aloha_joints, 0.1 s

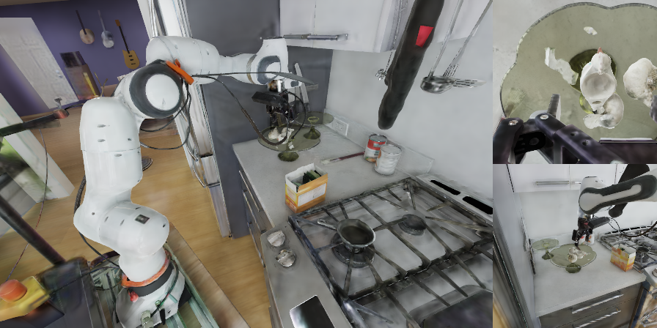R joints 28 21 -26 -85 11 113 -2, 703 81 210, 15 2 -99, -3 100 2, 86. Camera 50 -480 589, 50 66 -56, 75 -65 -10
[0.485, 0.364, -0.456, -1.476, 0.190, 1.978, -0.027, 1.00]

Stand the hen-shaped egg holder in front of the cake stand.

[0.482, 0.423, -0.459, -1.420, 0.195, 1.963, 0.021, 1.00]
